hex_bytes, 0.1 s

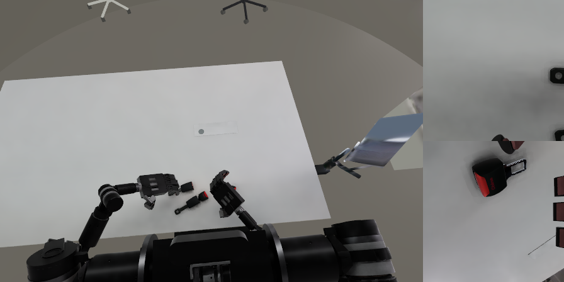R 59 1353 301, -62 76 17, 10 -13 99, 78, tips -28 90 162, -7 171 195, -11 195 171, -9 214 142. L -329 1309 251, 43 61 -66, -16 -67 -72, 117, tips -34 -92 163, 51 -217 211, 51 -241 184, 47 -262 153. Camera 1438, -2 91 42, 100 2 0

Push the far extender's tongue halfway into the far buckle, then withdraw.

7AE81C7B97BF7F586256E8008008008008008008008008008008008008068048048008008000AD800800800800800800800800800800800800
